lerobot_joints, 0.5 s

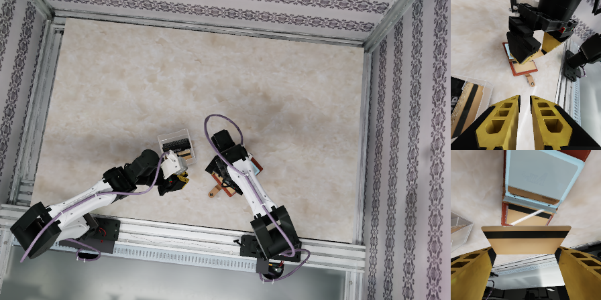R joints 32 95 65 -65 -11 60, 203 -133 79, -18 11 -98, -47 -88 -1, 84. L joints -43 78 38 -3 29 -3, 189 -3 117, 11 -79 -61, -84 -40 36, 14. Camera 55 -150 1451, 18 2 -98, 11 -99 0
{"right_j1.pos": 31.7, "right_j2.pos": 94.9, "right_j3.pos": 65.3, "right_j4.pos": -65.2, "right_j5.pos": -11.4, "right_j6.pos": 59.7, "right_grip.pos": 91, "left_j1.pos": -43.3, "left_j2.pos": 78.2, "left_j3.pos": 38.1, "left_j4.pos": -2.9, "left_j5.pos": 28.8, "left_j6.pos": -3.3, "left_grip.pos": 15}

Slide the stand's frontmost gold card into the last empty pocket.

{"right_j1.pos": 28.1, "right_j2.pos": 98.3, "right_j3.pos": 62.1, "right_j4.pos": -60.4, "right_j5.pos": -15.9, "right_j6.pos": 69.0, "right_grip.pos": 85, "left_j1.pos": -56.1, "left_j2.pos": 82.2, "left_j3.pos": 36.0, "left_j4.pos": 6.2, "left_j5.pos": 9.1, "left_j6.pos": 7.0, "left_grip.pos": 15}
